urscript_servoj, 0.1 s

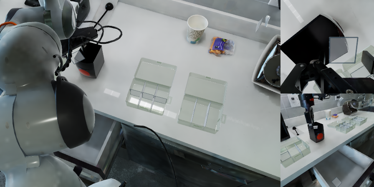R joints 33 11 -18 -114 3 124 -27, 567 159 134, 0 -1 -100, -64 77 -1, 64. Camera -1 -151 962, 45 4 -89, 9 -100 0
servoj([0.5700, 0.1870, -0.3101, -1.9864, 0.0608, 2.1718, -0.4728])
rq_move(60)

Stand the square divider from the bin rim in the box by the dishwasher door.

servoj([0.6083, 0.1276, -0.3052, -2.0184, -0.0625, 2.1808, -0.3625])
rq_move(162)
